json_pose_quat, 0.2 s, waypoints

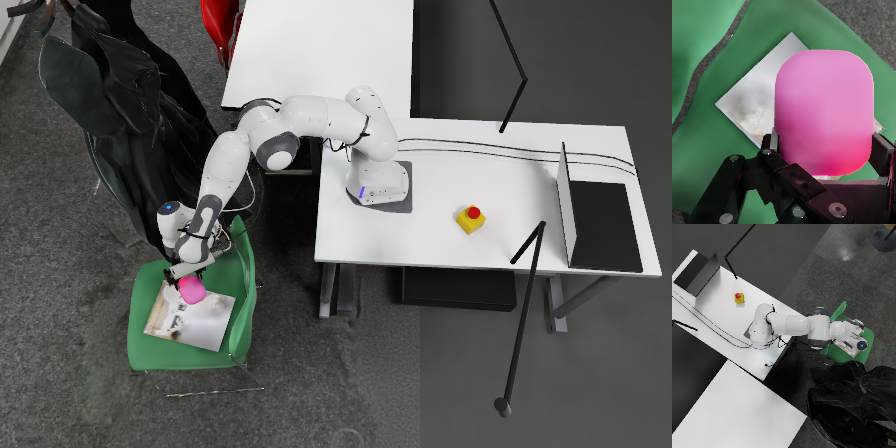R 590 377 -64, 0 35 -94, 78 58 22, 71. Camera 47 970 1611, 3 -45 -89, -100 -6 0
{"arm": {"position": [0.590, 0.377, -0.064], "rotation": [0.080, -0.428, -0.886, -0.161], "gripper": 0.071}}

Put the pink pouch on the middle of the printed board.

{"arm": {"position": [0.597, 0.384, -0.110], "rotation": [0.080, -0.488, -0.854, -0.164], "gripper": 0.030}}
